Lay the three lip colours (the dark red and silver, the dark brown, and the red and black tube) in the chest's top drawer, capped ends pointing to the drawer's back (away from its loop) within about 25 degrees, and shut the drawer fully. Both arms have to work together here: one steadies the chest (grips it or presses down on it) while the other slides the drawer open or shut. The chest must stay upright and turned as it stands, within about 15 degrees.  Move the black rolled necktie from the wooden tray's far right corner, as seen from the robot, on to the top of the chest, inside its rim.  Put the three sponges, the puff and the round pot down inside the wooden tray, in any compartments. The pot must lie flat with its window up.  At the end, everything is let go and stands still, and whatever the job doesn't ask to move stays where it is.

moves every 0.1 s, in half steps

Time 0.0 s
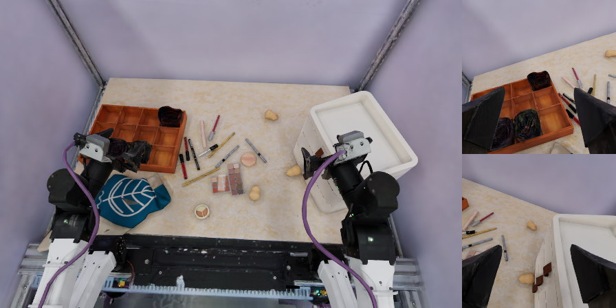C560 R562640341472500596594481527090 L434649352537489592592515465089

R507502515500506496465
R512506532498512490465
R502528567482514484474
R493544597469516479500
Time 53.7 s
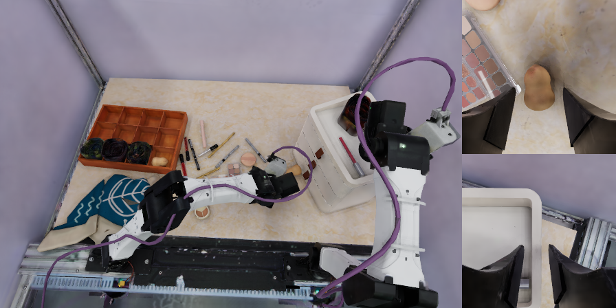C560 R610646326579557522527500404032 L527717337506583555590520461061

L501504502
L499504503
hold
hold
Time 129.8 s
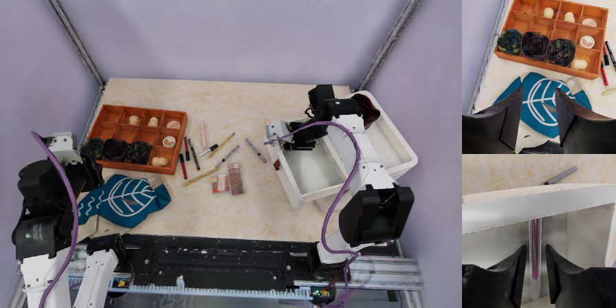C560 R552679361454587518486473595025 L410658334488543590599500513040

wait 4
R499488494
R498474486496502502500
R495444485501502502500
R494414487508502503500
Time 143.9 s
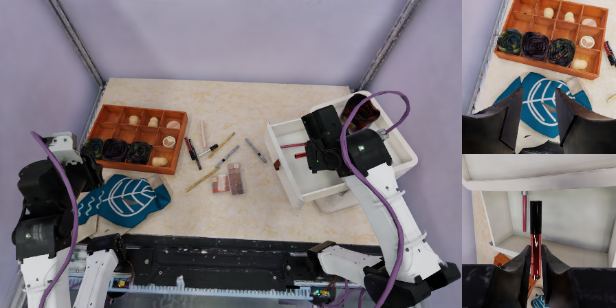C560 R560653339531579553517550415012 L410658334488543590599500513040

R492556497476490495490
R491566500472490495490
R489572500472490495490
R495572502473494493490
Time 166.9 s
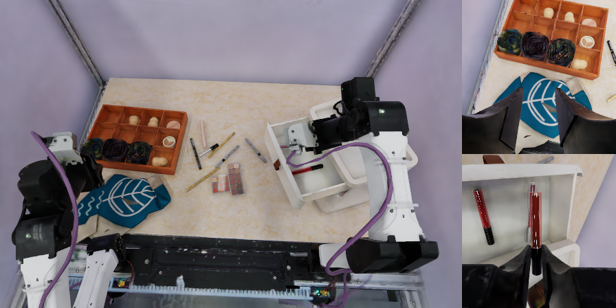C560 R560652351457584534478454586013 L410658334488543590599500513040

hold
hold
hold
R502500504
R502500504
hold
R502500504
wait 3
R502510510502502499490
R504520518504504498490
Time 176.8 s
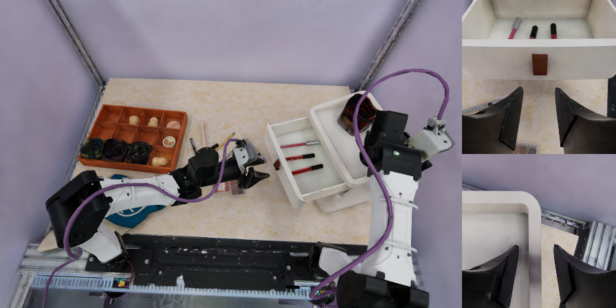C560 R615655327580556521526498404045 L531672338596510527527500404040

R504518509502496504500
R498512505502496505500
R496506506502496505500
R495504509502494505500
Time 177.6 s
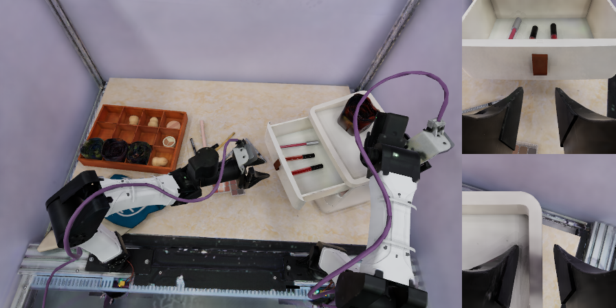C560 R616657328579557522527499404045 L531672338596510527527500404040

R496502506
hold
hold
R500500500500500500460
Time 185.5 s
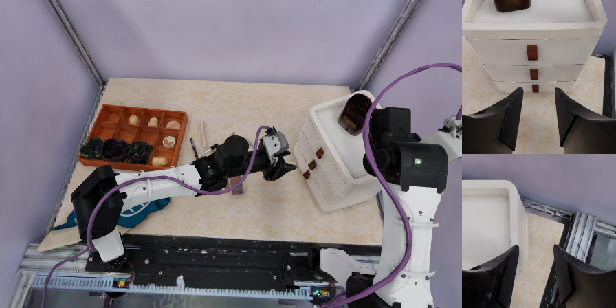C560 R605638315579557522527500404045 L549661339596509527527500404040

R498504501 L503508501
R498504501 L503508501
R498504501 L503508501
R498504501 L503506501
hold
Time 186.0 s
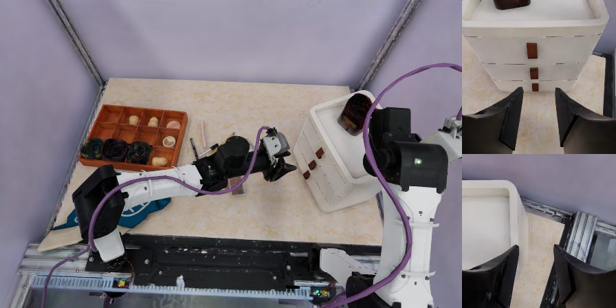C560 R605638315579557522527501404045 L549662339596510527527500404040

hold
hold
hold
hold
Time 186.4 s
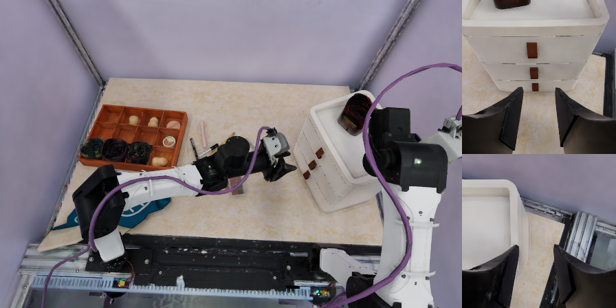C560 R605638315579557522527500404045 L549662339596510527527500404040

hold
hold
hold
hold
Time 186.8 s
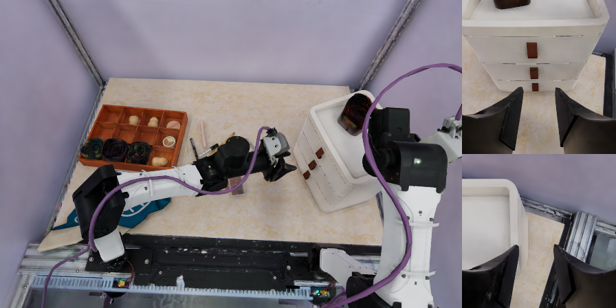C560 R605638315579557522527500404045 L549662339596510527527500404040

hold
hold
hold
hold
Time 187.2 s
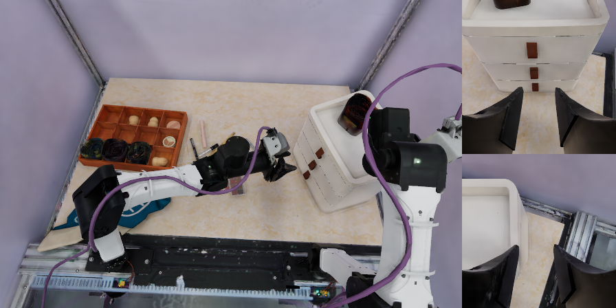C560 R605638315579557522527500404045 L549662339596510527527500404040

done
